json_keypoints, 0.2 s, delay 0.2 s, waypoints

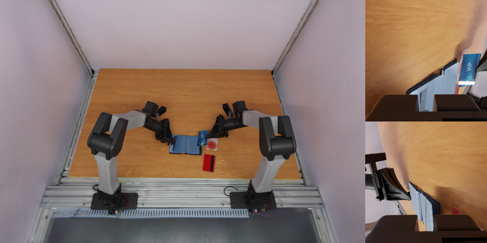R 290 -125 52, 3 86 -51, -9 -51 -86, 0. L 276 52 20, -9 -76 -64, -4 -64 77, 0. Camera -141 14 947, 50 -1 -86, -1 -100 1
{"right": {"points": [286.3, -228.5, 113.4, 290.8, -120.4, 60.6, 288.9, -130.5, 43.4]}, "left": {"points": [286.5, 143.1, 97.2, 275.9, 45.4, 27.6, 276.7, 58.2, 12.3]}}

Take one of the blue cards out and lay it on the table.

{"right": {"points": [338.4, -251.8, 106.0, 345.7, -143.8, 53.3, 344.6, -154.0, 36.1]}, "left": {"points": [281.8, 153.3, 81.9, 272.6, 62.6, 3.1, 273.2, 76.9, -10.9]}}
